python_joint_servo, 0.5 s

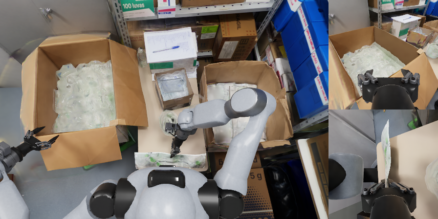R joints -127 -74 63 114 96 -23 -33, 193 -22 84, -47 26 -84, 87 0 -49, 9. L joints 126 -41 -110 -94 -38 25 75, 289 567 280, 69 -40 -60, -48 -88 4, 90. Camera 48 -5 1307, 33 2 -95, 1 -100 -2
right.servo_j([-2.220, -1.295, 1.097, 1.990, 1.669, -0.410, -0.579])
right.gripper.move(0.009)
left.servo_j([2.193, -0.713, -1.924, -1.644, -0.664, 0.430, 1.309])
left.gripper.move(0.090)

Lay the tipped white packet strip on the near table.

right.servo_j([-2.253, -1.305, 1.087, 1.957, 1.636, -0.387, -0.508])
right.gripper.move(0.012)
